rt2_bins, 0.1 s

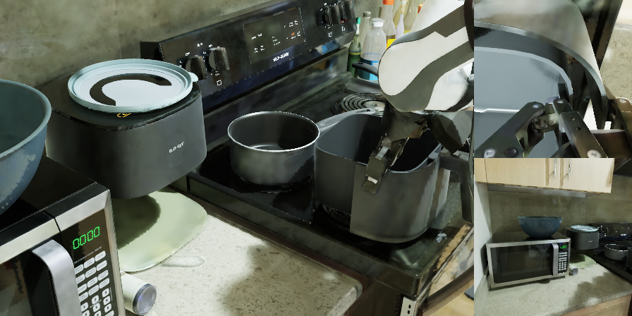R 503 -326 126, 25 -3 -97, 1 100 -3, 36. Camera 242 533 648, 47 -74 -48, -84 -54 0

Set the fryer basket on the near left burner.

0 128 128 128 128 128 128 254
